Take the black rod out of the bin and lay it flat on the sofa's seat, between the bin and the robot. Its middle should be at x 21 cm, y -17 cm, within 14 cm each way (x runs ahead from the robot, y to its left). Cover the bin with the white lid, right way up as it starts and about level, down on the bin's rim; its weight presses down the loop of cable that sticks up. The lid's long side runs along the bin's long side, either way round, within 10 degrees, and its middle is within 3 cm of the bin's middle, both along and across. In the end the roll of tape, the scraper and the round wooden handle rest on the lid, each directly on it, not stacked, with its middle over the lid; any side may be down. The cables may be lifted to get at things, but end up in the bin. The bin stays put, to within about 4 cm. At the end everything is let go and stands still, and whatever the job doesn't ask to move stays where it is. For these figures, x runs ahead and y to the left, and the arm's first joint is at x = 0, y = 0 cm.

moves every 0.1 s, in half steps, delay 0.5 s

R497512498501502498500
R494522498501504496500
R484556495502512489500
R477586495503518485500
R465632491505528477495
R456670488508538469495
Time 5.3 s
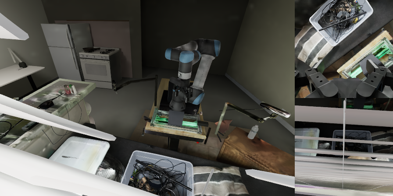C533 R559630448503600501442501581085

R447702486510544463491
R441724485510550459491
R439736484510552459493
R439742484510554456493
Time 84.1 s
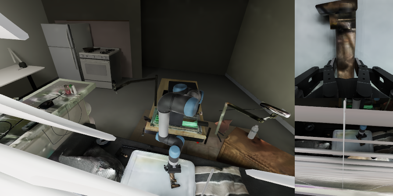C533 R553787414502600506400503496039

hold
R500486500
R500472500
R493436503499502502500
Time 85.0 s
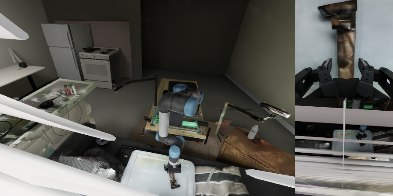C533 R553786414503600506400503496054

R323480606501590506500
R299492619503602507500
R284498628502610508500
R276502633502616508500
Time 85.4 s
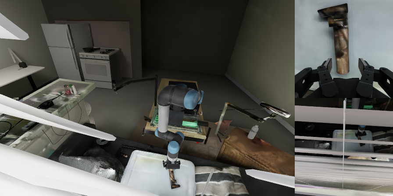C533 R549776416503600506400503503054

R273504638503618507495
R273506641503618507495
R273506641503618507494
R273508641504618508490
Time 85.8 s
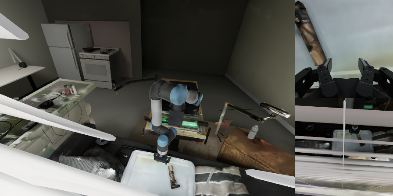C533 R529773427503600505407501536054

R273508641504618508500
R272508639504618508500
R279514635503614507500
R287520631503610507500
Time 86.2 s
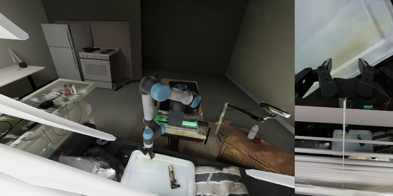C533 R502773443502600505435498576052

R310554617502596504500
R333588605502584504500
R371634583503562502500
R402670565502544501500
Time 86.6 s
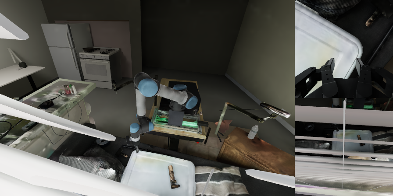C533 R474773459502600505478496597044

R436684546502526501500
R456688534500514500500
R476658522500508500500
R485628516
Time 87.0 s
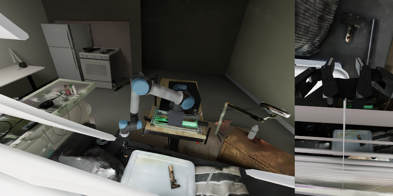C533 R450779472501600505519495598044

R493586510
R498552506
R501530503
R503516502
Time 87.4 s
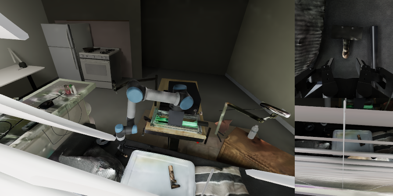C533 R440799479501600505533495594044

R503510502
R503506502
R502504501
hold
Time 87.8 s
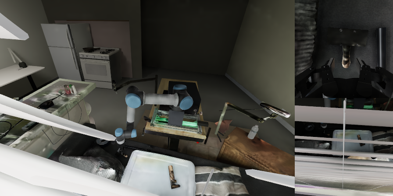C533 R438810480502600505534495594044

hold
hold
hold
hold
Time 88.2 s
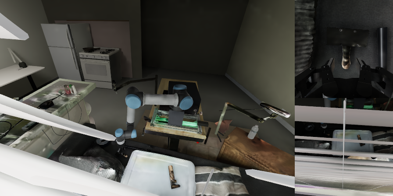C533 R439812480502600505534495594044

R500514500
R501528503
R501550506
R501568506
R501572506
R501572506
R501558506
R501544506
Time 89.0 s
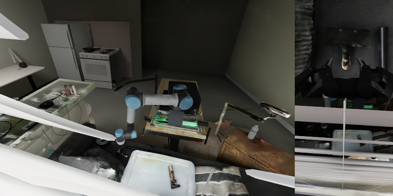C533 R439813480502600505534495594044

R501530503502500501460
R501520503502500501460
R501512503502500501460
R500506500
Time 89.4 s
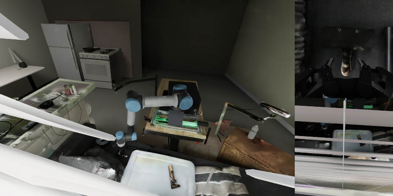C533 R439821481502600505534495594044

R500500500500500500471
R503494499500500500480
R502488497500500500480
R502482497500500500480
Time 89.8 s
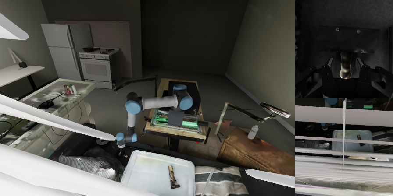C533 R439826481501600505535495594036

R501466496
R498452496
R496444495
R496440495
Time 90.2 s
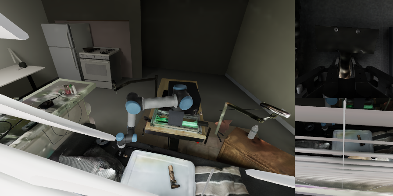C533 R439826482501600506535494594020

R496452495
R496464495
R496476495
R496484495
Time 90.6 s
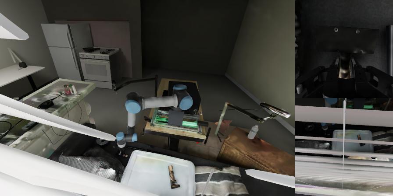C533 R439824482501600506535494594020

R498490496
R499496497
hold
hold
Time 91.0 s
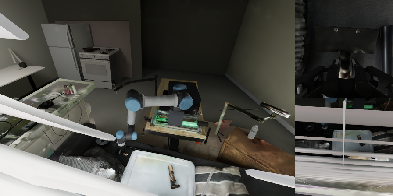C533 R439818481501600506535494594020

hold
hold
hold
hold
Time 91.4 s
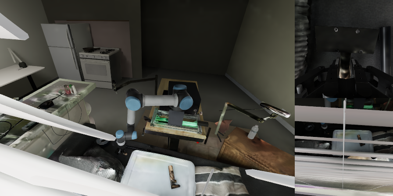C533 R439816481501600506535494594020

hold
hold
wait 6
R497486501
R498472499
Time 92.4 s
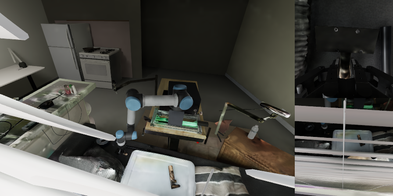C533 R439817481501600506535494594020

R500434500
R498396499500498500490
R499352497
R499318497500496500490
R508298488500494500490
R516288479500492500490
R544308452501484498490
R570334426499478497490
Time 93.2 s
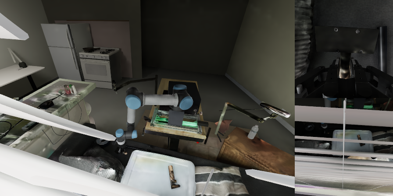C533 R439811481501600506535494594020

R608380391499470497490
R635420364499464497490
R657452342499460497490
R671472328499456497490
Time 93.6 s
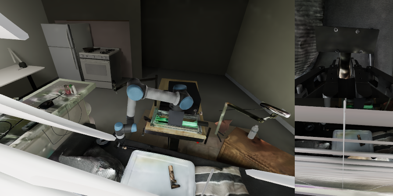C533 R440789480501600506533494594020

R678482320499454497490
R680488317498454499490
R681490315498454499490
R683492316498454499490
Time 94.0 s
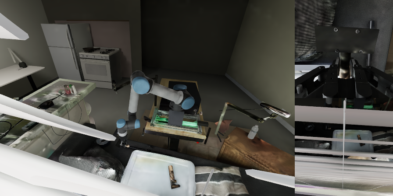C533 R451773468502600506522494597020

R683494316499454497490
R683494316499454497490
R681494315499454497490
R680494317499454497490
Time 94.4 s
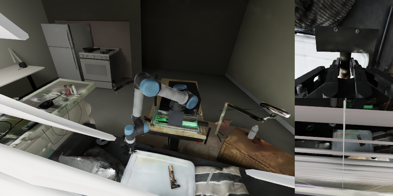C533 R471771447502600506504494600020

R666500331498458499490
R653508347499462497490
R625540376499472497490
R601568401501480498490
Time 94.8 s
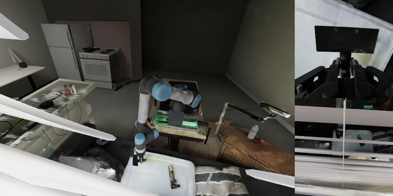C533 R493771426502600506485494599020

R571584432500488500490
R549592455500494500490
R531582475
R519572486
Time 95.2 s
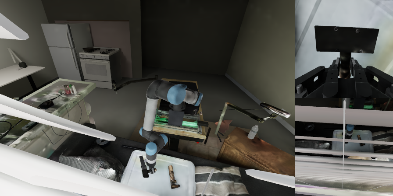C533 R512771405501600506467495594020

R510552492
R507534497
R504520498
R504512498
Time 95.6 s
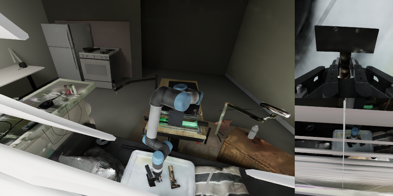C533 R522780395501600506462495592020

R504504498500500500527
R504498498500500500527
R503496499500500500527
R503496499500500500527
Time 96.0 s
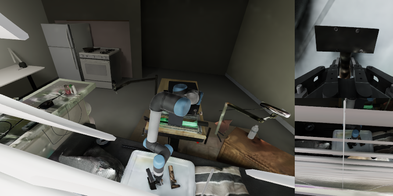C533 R523787394501600506461495592020

R501496498500500500518
hold
hold
hold
